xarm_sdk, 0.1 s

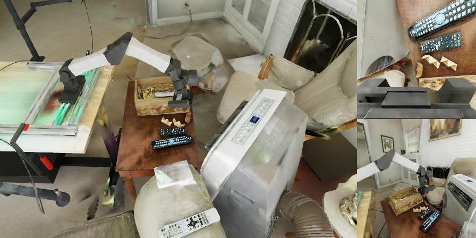R 567 1 114, 22 -6 -97, -97 12 -23, 51. Camera 543 -869 943, -1 67 -74, 100 2 0
arm.set_servo_cartesian([567.2, 1.5, 113.7, -166.9, -1.8, -97.7])
arm.set_gripper_position(588)

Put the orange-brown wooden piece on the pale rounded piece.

arm.set_servo_cartesian([566.8, -0.8, 86.0, -169.3, 0.8, -101.7])
arm.set_gripper_position(600)
